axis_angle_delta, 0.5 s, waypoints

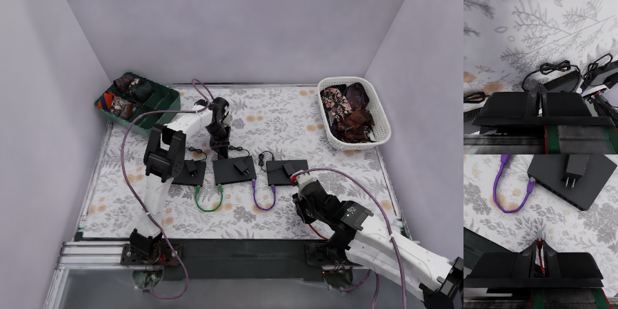R 135 -195 51, 52 31 -79, 51 -86 0, 11. L 377 61 17, -3 -31 -95, -11 -94 31, 0. Camera -188 19 950, 52 2 -85, 0 -100 -2

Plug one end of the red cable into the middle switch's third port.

right position: 1.6 7.5 1.6; rotation: 0.24 -0.44 -0.86 12.4; gripper: 0.0
